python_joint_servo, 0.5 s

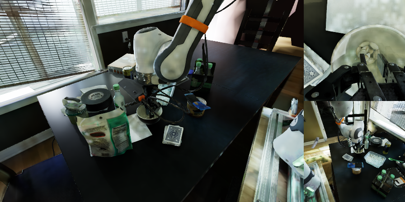R joints -9 27 20 -130 -22 155 136, 515 121 45, 1 1 -100, 96 -29 0, 25. Camera 192 502 480, 51 -63 -59, -79 -61 -4
arm.servo_j([-0.159, 0.479, 0.345, -2.276, -0.377, 2.709, 2.381])
arm.gripper.move(0.025)

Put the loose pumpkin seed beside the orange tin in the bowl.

arm.servo_j([-0.192, 0.423, 0.372, -2.297, -0.328, 2.698, 2.379])
arm.gripper.move(0.026)
